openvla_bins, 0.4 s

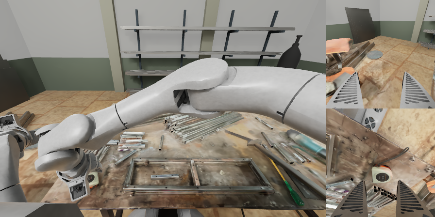R -310 275 544, -25 57 78, -87 22 -44, 86. L -633 129 614, -61 7 79, 75 -28 60, 119. Base. Camera 565, 1 -89 -46

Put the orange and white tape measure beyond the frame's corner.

125 130 133 129 128 128 185 128 128 128 128 128 128 253 128 128 128
